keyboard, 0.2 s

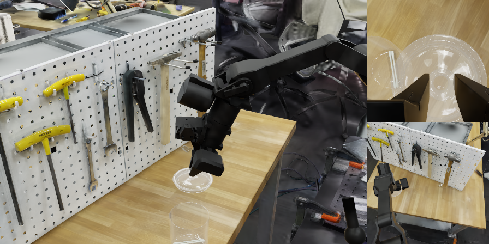R 20 571 800, -40 92 -1, -2 1 100, 17. Camera 731, 0 49 87, 100 0 0

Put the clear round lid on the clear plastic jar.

> a6 s12 q1 x17
